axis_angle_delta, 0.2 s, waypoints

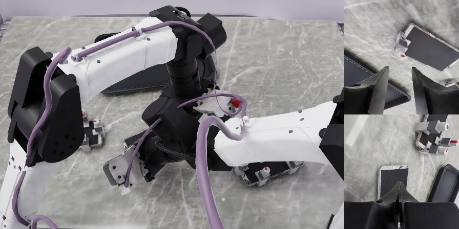R 230 82 69, 17 72 -67, 62 45 64, 0. L 320 -17 108, -3 -19 -98, -82 56 -8, 36. Camera -116 2 711, 57 0 -82, 0 -100 0

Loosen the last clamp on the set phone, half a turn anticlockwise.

right position: -0.1 0.3 -0.5; rotation: -0.40 -0.91 0.03 0.2
left position: -0.2 -0.4 0.0; rotation: -0.75 0.65 0.05 1.3; gripper: 3.6
